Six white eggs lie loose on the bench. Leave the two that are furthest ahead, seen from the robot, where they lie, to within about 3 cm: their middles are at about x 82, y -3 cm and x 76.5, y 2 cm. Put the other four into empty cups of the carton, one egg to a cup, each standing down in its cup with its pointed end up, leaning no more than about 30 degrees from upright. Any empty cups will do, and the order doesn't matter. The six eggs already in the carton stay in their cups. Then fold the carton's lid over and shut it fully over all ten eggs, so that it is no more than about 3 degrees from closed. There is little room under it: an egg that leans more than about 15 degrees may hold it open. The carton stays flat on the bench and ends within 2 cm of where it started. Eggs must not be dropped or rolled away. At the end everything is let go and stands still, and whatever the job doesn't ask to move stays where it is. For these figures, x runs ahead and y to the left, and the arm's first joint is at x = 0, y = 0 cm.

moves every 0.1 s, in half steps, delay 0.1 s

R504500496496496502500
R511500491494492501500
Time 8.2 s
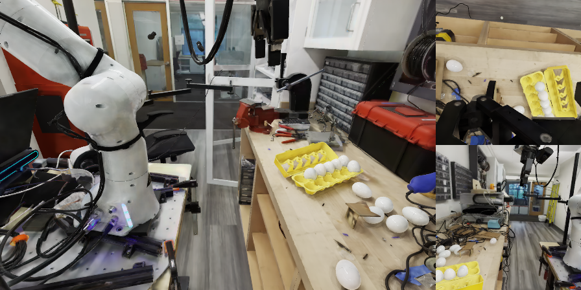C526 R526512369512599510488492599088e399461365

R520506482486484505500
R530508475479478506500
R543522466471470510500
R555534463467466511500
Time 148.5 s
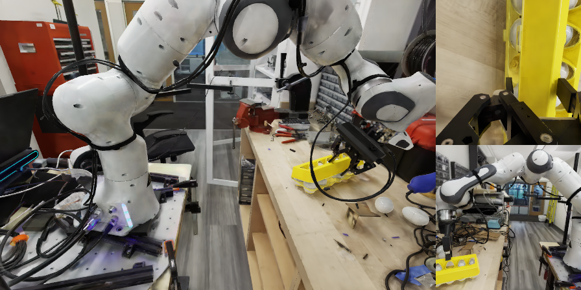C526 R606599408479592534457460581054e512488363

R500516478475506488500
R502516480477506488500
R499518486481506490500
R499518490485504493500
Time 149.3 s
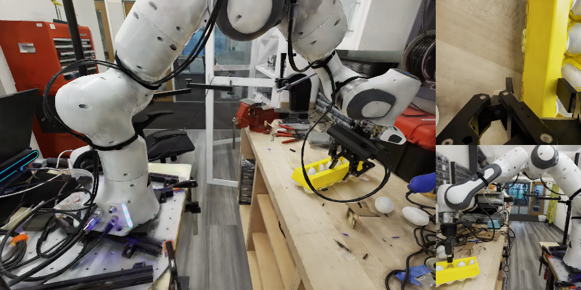C526 R606602405489597521455476586054e509483367

R498512496494504501500
R498512496494504501500
R498512498494504501500
R498512498496504502500
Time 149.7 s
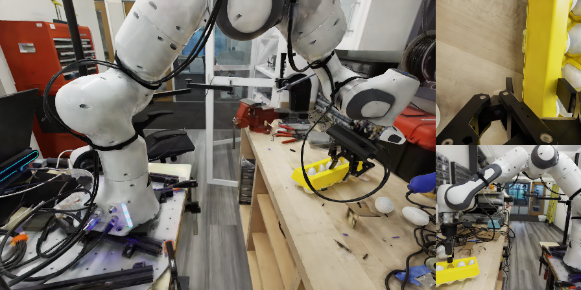C526 R606602405489597520456477587054e509483368

R498510498
R498512498
R498512498
R498512498
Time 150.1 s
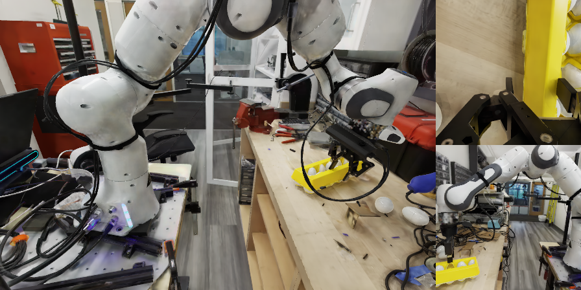C526 R606602405489598519457478588054e509483368

R500484496
R500458496
R503420484498500502513
R504384476500500502513
R505360460500500502531
R511352449502500502521
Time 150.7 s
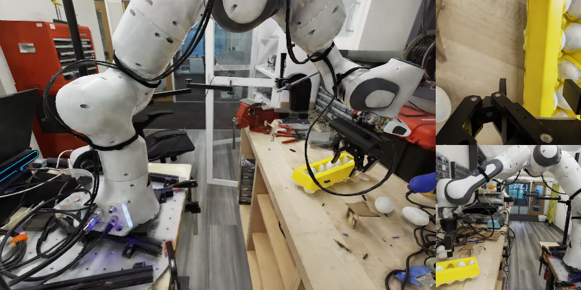C526 R607594402490598517457480588067e506480368

R511368445504500504520
R513390445506498505510
R509430469508496505500
R507462489510496505500
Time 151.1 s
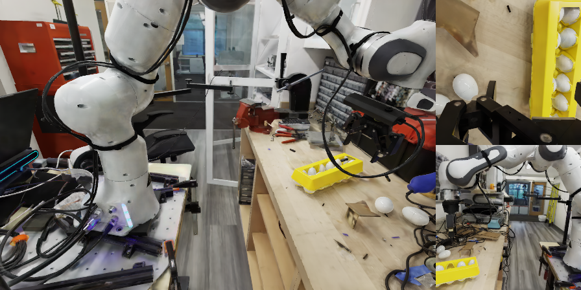C526 R609576392491599514458483589088e501474367

R503482506510496505500
R503490514510496505500
R503490514510496505500
R503490514510496505500
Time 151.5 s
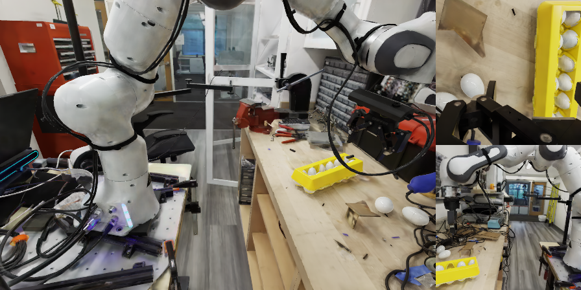C526 R609574390490599514459483589088e501473366

R505490512510496503500
R507494509506496501500
R508500505
R506502503
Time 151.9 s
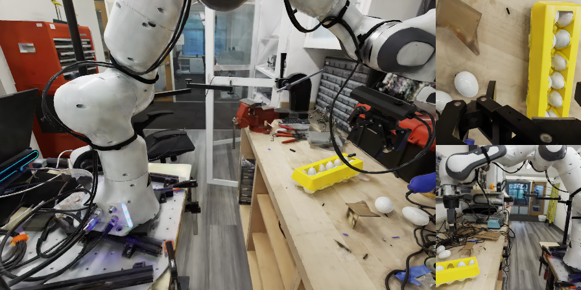C526 R609572392489598517457480588088e501474366

R502502502
hold
hold
hold
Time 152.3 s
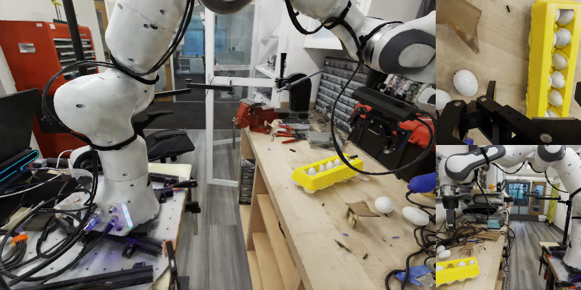C526 R610572392489598518457479588088e502474366

hold
hold
hold
hold
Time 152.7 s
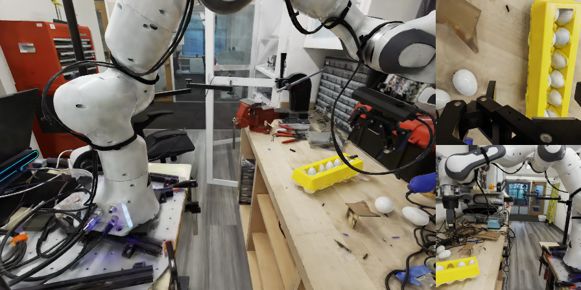C526 R610572392489598518457479588088e502474366

hold
hold
hold
hold
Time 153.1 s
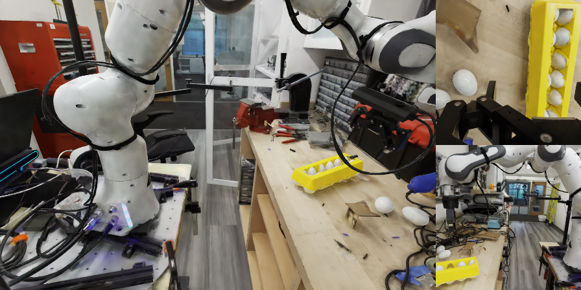C526 R610572392489598518457479588088e502474366

hold
hold
hold
hold
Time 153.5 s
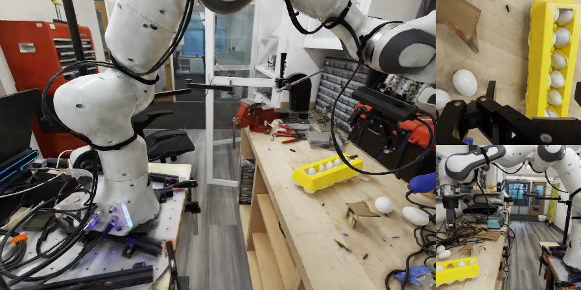C526 R610572392489598518457479588088e502474366

hold
hold
hold
hold
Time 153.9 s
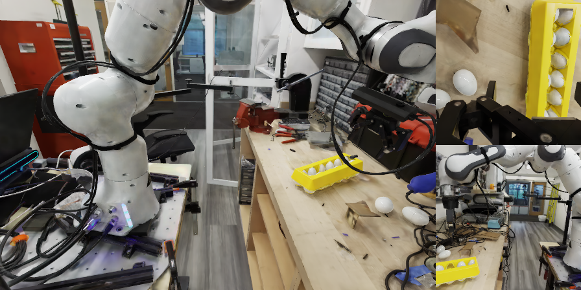C526 R610572392489598518457479588088e502474366

done
